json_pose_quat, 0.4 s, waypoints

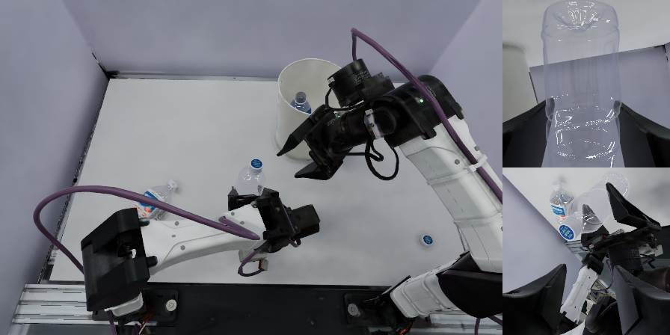R 251 -51 302, 21 46 -87, -59 -65 -48, 51. L 249 40 142, 60 26 -76, -18 96 19, 62. Camera -27 29 799, 47 0 -88, 2 -100 1
{"right": {"position": [0.251, -0.051, 0.302], "rotation": [0.258, -0.908, 0.329, -0.020], "gripper": 0.051}, "left": {"position": [0.249, 0.040, 0.142], "rotation": [0.327, -0.053, 0.936, 0.122], "gripper": 0.062}}

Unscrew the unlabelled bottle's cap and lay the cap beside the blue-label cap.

{"right": {"position": [0.213, -0.026, 0.289], "rotation": [0.236, -0.886, 0.397, 0.038], "gripper": 0.050}, "left": {"position": [0.233, 0.050, 0.152], "rotation": [0.370, 0.030, 0.911, 0.178], "gripper": 0.021}}
